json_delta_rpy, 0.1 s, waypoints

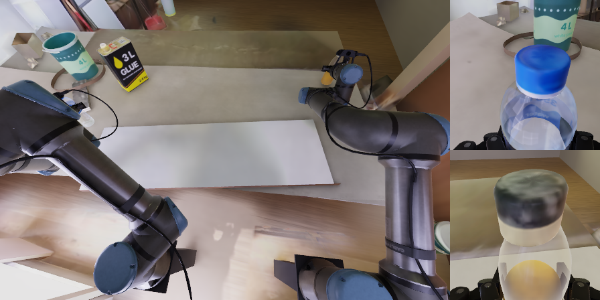R 1009 -480 92, 85 -15 -50, -17 -99 0, 58. L 608 858 123, 65 60 -47, 68 -74 0, 58. Camera 72 -6 758, 49 9 -87, 10 -99 -5

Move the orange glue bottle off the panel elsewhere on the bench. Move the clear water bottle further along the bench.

{"right": {"position": {"x": 2.2, "y": 0.2, "z": -2.3}, "rotation": {"roll": 0.0, "pitch": 0.2, "yaw": 0.6}, "grip": 1.00}, "left": {"position": {"x": 0.0, "y": 0.0, "z": -6.2}, "rotation": {"roll": -0.1, "pitch": 0.0, "yaw": 0.1}, "grip": 1.00}}
